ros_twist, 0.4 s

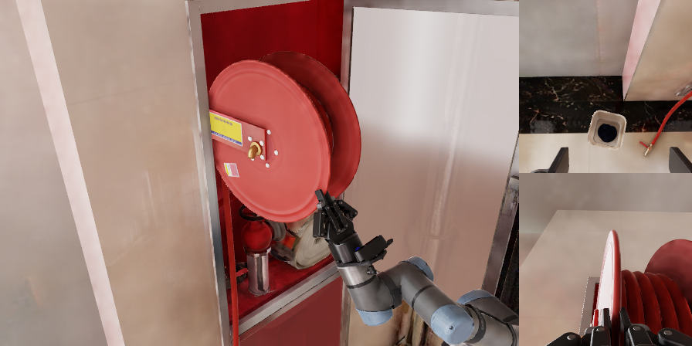R 315 -184 1574, 53 6 85, -1 -100 7, 11. L 366 344 1039, 45 -1 -89, -2 -100 0, 87. Camera -286 477 2069, 70 -56 -44, -64 -77 -4

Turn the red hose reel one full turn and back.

right_twist: {linear: {x: 0.003, y: 0.002, z: -0.010}, angular: {x: 0.00, y: 0.00, z: 0.00}}
right_gripper: {position: 0.025}
left_twist: {linear: {x: 0.000, y: 0.000, z: 0.000}, angular: {x: 0.00, y: 0.00, z: 0.00}}
left_gripper: {position: 0.087}
